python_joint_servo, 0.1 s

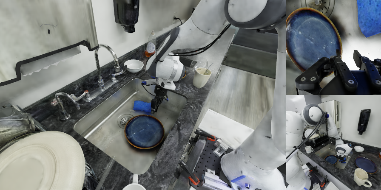R joints -5 27 -11 -130 43 138 123, 469 -69 -83, -5 40 -91, 7 -91 -40, 34. Camera 206 450 533, 43 -63 -65, -80 -60 5
arm.servo_j([-0.083, 0.470, -0.184, -2.266, 0.750, 2.411, 2.138])
arm.gripper.move(0.034)

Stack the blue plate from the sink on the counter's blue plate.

arm.servo_j([-0.104, 0.416, -0.176, -2.323, 0.779, 2.398, 2.092])
